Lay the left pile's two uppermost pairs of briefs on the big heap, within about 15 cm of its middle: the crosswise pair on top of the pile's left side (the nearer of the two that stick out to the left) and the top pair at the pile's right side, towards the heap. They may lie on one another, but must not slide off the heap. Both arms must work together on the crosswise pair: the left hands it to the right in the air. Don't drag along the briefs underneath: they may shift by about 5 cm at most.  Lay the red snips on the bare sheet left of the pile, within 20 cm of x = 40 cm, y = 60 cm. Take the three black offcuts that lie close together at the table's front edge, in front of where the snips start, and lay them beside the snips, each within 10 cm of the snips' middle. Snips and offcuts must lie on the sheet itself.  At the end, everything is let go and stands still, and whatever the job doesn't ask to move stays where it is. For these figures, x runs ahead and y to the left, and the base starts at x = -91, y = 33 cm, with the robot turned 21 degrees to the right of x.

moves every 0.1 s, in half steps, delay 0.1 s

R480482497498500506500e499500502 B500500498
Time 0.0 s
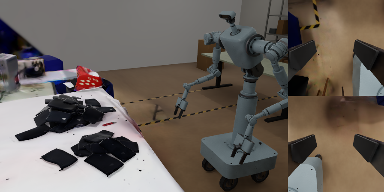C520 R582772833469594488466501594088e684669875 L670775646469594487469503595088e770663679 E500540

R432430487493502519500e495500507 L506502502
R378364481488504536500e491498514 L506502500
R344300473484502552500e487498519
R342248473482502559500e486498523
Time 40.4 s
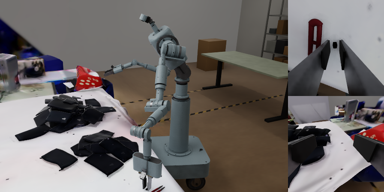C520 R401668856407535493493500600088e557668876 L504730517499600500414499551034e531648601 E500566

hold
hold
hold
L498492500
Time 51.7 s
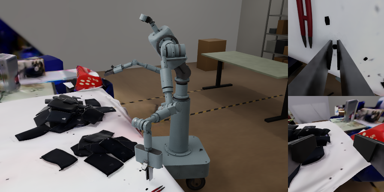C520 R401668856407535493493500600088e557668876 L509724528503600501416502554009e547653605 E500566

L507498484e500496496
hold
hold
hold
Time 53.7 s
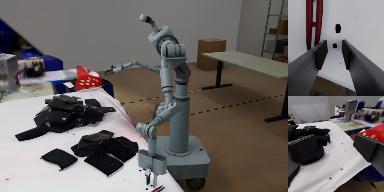C520 R401668856407535493493500600088e557668876 L510729523499600500414499552033e547652603 E500566

L500480500
L500480498
L500480498
L500480500
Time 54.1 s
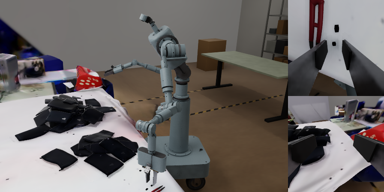C520 R401668856407535493493500600088e557668876 L510725524499600500415499552033e547651603 E500566

L500488500
hold
hold
hold
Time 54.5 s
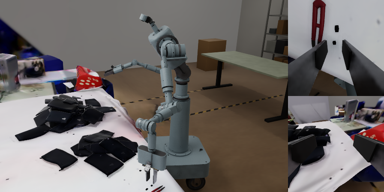C520 R401668856407535493493500600088e557668876 L510723524499600500415499552033e547652603 E500566

L489500511500502498500e498502504
L461496542502508494500e491510511
L429492582505518490500e481518521
L398486622507528488500e472526532
L379478660507534488500e465530540
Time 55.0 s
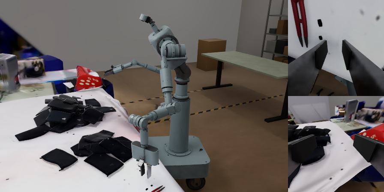C520 R401668856407535493493500600088e557668876 L497721540507600503421504562033e544655607 E500566

L371466690505538490500e461532548
L376454710505540492500e454532553
L391442719502542496500e450530557
L414434713502540500500e452526557
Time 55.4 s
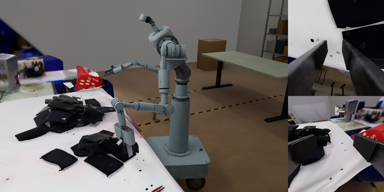C520 R401668856407535493493500600088e557668876 L474712578514599503440506580033e536660616 E500566

L437432692502536504500e454522553
L460436660500530506500e461516548
L478448619502522506500e471512538
L488468567502514504500e483506523
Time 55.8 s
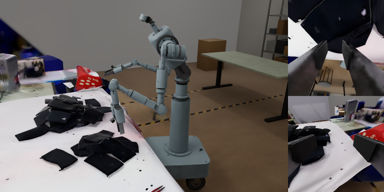C520 R401668856407535493493500600088e557668876 L463699617513599500462505592033e527665626 E500566

L495488524e494502508
L498498504
hold
hold
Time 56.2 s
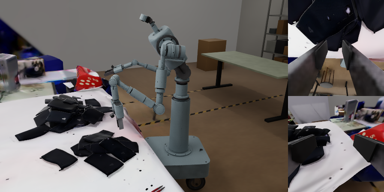C520 R401668857407535494493500600088e557668876 L461696623512599500465504594033e524665629 E500566

hold
L495506510e500502506
L482520537502504500500e491504515
L467538576506512498500e480506529
L457554614506518496500e471508542
L451562647506522494500e463508554
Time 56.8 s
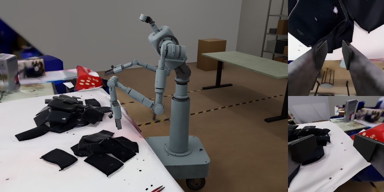C520 R401668856407535493493500600088e557668876 L456702634512599502470502596033e522666634 E500566

L451564677508526497500e456508565
L455562698506530498500e453504575
L466556712504532500500e453500581
L478546721504534504500e453496583
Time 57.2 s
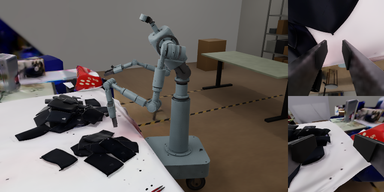C520 R401668856407535493493500600088e557668876 L446716673515599503490498599033e513667648 E500566

L490536718501536508500e457492583
L501524704501534512500e461488584
L508514685501532512500e465484578
L512508657499528512500e467482570
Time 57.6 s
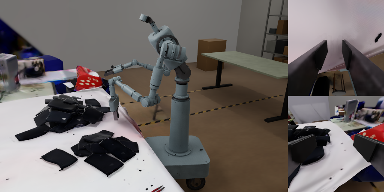C520 R401668856407535493493500600088e557668876 L444724719509600502516497599033e504666665 E500566

L512504627499522512500e476484559
L512500593499518510500e483486543
L509498553500510506500e490492523
L501500518e497498508
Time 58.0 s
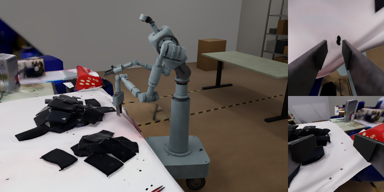C520 R401668856407535493493500600088e557668876 L447725745501600501532499595033e499663676 E500566

hold
hold
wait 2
L498510500
L494520500500498500500
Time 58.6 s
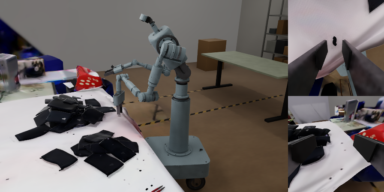C520 R401668856407535493493500600088e557668876 L447725745500600501532499595033e498662677 E500566

L496520500500496500500
L496518500
L498514500e511504511
L500512500e513506511
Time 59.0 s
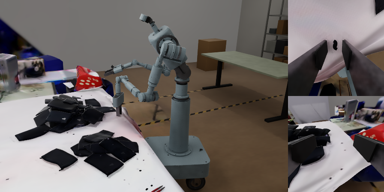C520 R401668856407535493493500600088e557668876 L445729745500600501530499595033e499662678 E500566

L502512502
L500510500
L500504500500500500466
L500502500500500500466
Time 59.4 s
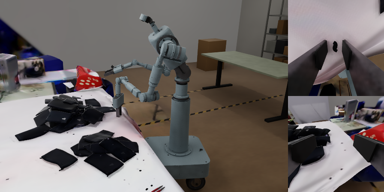C520 R401668856407535493493500600088e557668876 L445731746500600501530499595016e500663679 E500566

L502500500500500500484
L502500500500500500490
L500502500500500500490
L500500500500500500490
L500490500
L500480500
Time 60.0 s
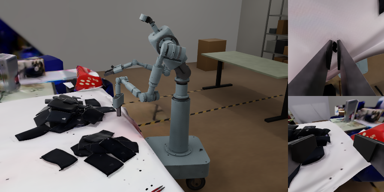C520 R401668856407535493493500600088e557668876 L445730746500600501530499595010e500663679 E500566

L500476500
L500476500
L500476502
L500478502
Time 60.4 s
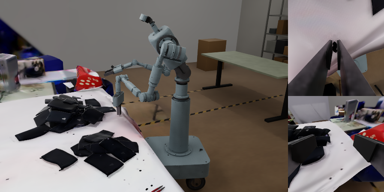C520 R401668856407535493493500600088e557668876 L445726745500600500530500595010e500663679 E500566

L498488500
hold
hold
hold
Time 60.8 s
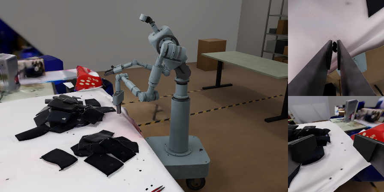C520 R401668856407535493493500600088e557668876 L445724745500600501530499595010e500663679 E500566

L501500492500498498490e502502498
L504500472500494496490e509506491
L506502442501488492490e519514477
L510504412501484486490e528518466
L515502387503480482490e537522458
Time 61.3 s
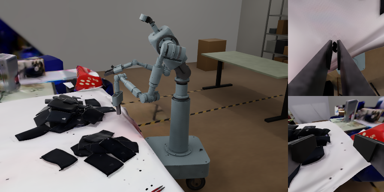C520 R401668857407535493493500600088e557668876 L446723737505600501524498597010e503665676 E500566

L521500363503476482490e545524449
L530500342501472482490e554524443
L539494326499470484490e558522439
L551488317499470486490e564518438
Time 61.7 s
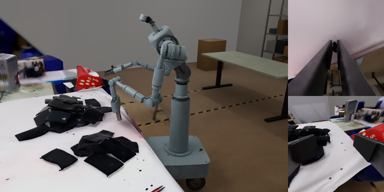C520 R401668857407535493493500600088e557668876 L451723705518598505505494600010e512669665 E500566

L562480311499470486490e566514438
L572472314497470488490e566510442
L579466325495472492490e566506444
L584460339492474494490e563502448
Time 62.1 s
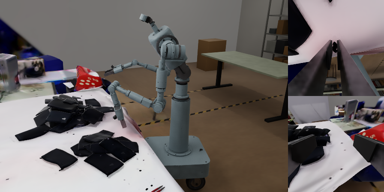C520 R401668857407535494493500600088e557668876 L468716660526596508480497598010e527672651 E500566

L583456359492478496490e557498455
L577458383492482498490e548496463
L566462408494486498490e540496468
L550470435496490498490e527496478
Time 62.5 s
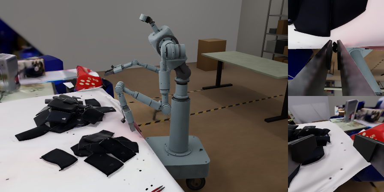C520 R401668857407535493493500600088e557668876 L485707634528596507467503594010e538671643 E500566

L528482462496494500490e517498487
L509494487e506500496
hold
hold
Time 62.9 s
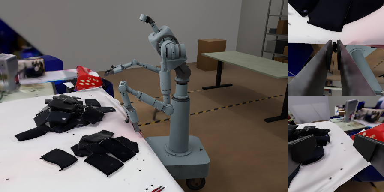C520 R401668856407535493493500600088e557668876 L488705629528596506464505593010e541671640 E500566

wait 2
L501506488500498500490e502498496
L501522454498490500490e507496482
L502540408496482500490e512490465
L511552362494476500490e515484451
L525556325494470504490e520478441
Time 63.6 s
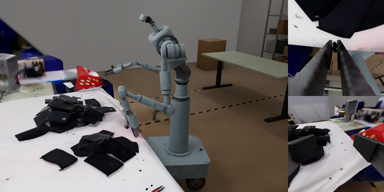C520 R401668857407535493493500600088e557668876 L488713611527596507453507588010e543669634 E500566

L540552300494464508490e522474437
L557542285491460511490e520470435
L571532286489460515490e520468437
L580520299489462517490e520468441
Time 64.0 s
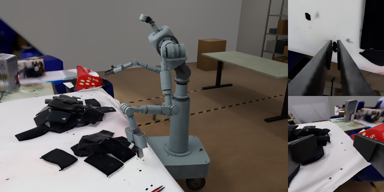C520 R401668857407535494493500600088e557668876 L497722571517598507433506574010e547664622 E500566

L581508321489464519490e517468449
L573500354489470519490e515474459
L558498395491478515490e510480471
L536498440494486508490e505488484
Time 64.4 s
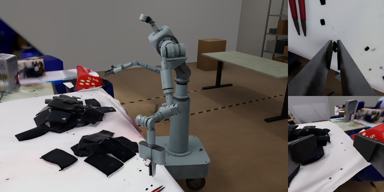C520 R401668857407535494493500600088e557668876 L513724535501600501416500555010e550658612 E500566

L513498479e502496494
L502498496
hold
hold
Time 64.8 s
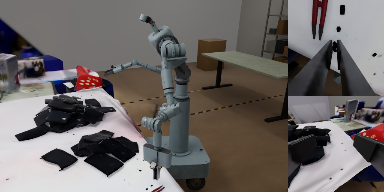C520 R401668856407535493493500600088e557668876 L517724530499600499414500551010e551657610 E500566

hold
L500512500
L500522500
L500520502
L500516502
L500512500
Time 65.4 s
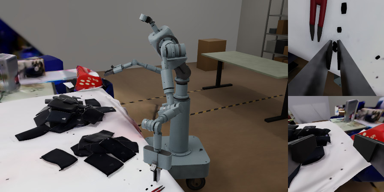C520 R401668856407535493493500600088e557668876 L517727530499600499414500551010e551657611 E500566

L500510500
L500506500500500500524
L500502500500500500524
L500500500500502500513
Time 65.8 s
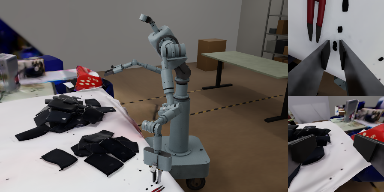C520 R401668856407535493493500600088e557668876 L518729530499600499414500551027e551657611 E500566

hold
hold
hold
L500490500
L500482500
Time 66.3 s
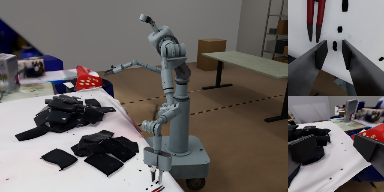C520 R401668856407535493493500600088e557668876 L518729530499600499414500551033e551657611 E500566

L498478500
L498478500
L500478498
L500478500
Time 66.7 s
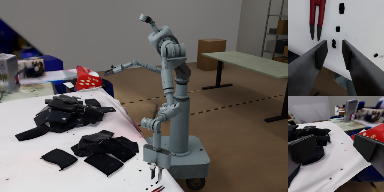C520 R401668856407535493493500600088e557668876 L517725530500600499415500552033e551657610 E500566

L500478500
L500478498
L500478498
L500478500
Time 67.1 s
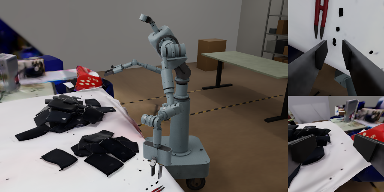C520 R401668856407535493493500600088e557668876 L517720530500600499415500552033e551656610 E500566

L500488500
hold
hold
hold
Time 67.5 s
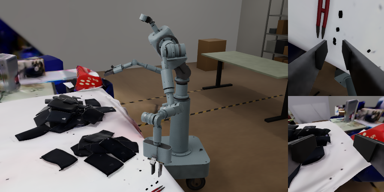C520 R401668856407535493493500600088e556668876 L517718530499600499415500552033e552656609 E500566

B504502505
B508504511
B511506516
B513508518
B513509520
B513509521
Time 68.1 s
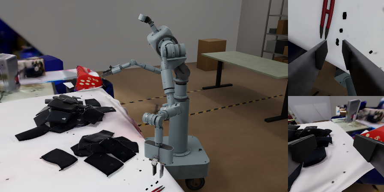C520 R396668851407535491491500600088e552668875 L520718528499600499414500550033e552656608 E500566

B513509521
B513509521
B513509522
B513509522
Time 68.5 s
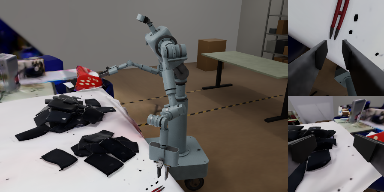C520 R389668841407535487487500599088e544668871 L526718523499600499412500547033e555656604 E500566

B513509522
B513509522
B513509521
B513509521
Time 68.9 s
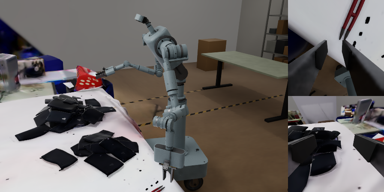C520 R383668831408535484483500598088e536668867 L532718519499600499410500543033e559656601 E500566

B513509521
B513509521
B513509521
B513510522
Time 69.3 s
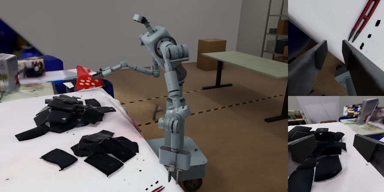C520 R377668821409535480479500598088e529668863 L539718515499600499408500539033e562656598 E500566

B513510522
B513509522
B513509522
B513509521
